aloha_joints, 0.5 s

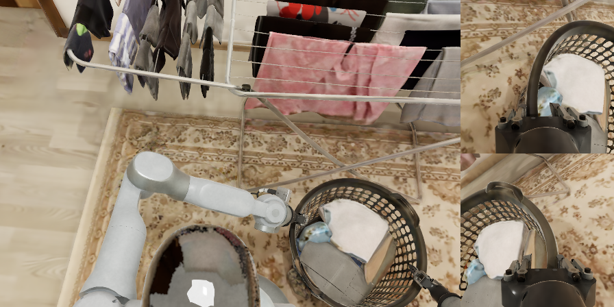R joints -150 31 81 88 94 -20 -25, 237 -642 287, 64 9 -76, -34 -85 -39, 40. L joints 161 90 -97 -87 -147 1 -41, 381 -266 284, 21 -47 -86, -32 -86 39, 39. Camera 0 -25 1531, 44 2 -90, 7 -100 2
[2.813, 1.573, -1.696, -1.525, -2.564, 0.009, -0.717, 0.41, -2.611, 0.540, 1.417, 1.533, 1.649, -0.352, -0.442, 0.41]

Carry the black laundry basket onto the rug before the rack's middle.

[2.703, 1.446, -1.758, -1.749, -2.626, -0.016, -0.804, 0.73, -2.741, 0.705, 1.606, 1.609, 1.580, -0.430, -0.547, 0.72]
